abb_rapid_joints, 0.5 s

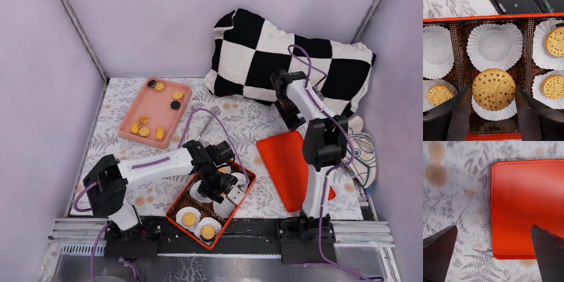R joints 11 120 106 -73 30 82, 413 -281 122, 14 -48 -87, -95 -30 1, 89. L joints -61 93 68 -53 29 62, 111 5 111, -30 -40 -87, -81 59 1, 48. Camera -180 6 971, 50 2 -86, 1 -100 -2
T_ROB_R: MoveAbsJ [10.5,119.8,105.7,-73.1,29.7,82.1], vmax, fine, tool0;
T_ROB_R: g_MoveTo 89.2;
T_ROB_L: MoveAbsJ [-60.8,92.6,68.0,-52.5,28.6,61.7], vmax, fine, tool0;
T_ROB_L: g_MoveTo 48.0;

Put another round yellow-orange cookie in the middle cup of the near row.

T_ROB_L: MoveAbsJ [-62.6,94.7,70.7,-53.6,28.7,62.6], vmax, fine, tool0;
T_ROB_L: g_MoveTo 35.1;
